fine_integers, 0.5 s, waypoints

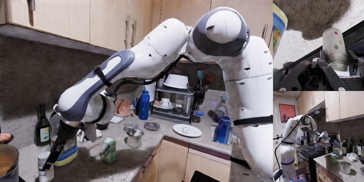R 598 303 113, 26 38 -89, -82 57 0, 45. Camera 96 488 470, 57 -81 -16, -81 -58 7
59769,30341,11269,-12533,23994,3048,4474

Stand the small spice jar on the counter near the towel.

62191,11456,14066,-7341,25758,1123,424
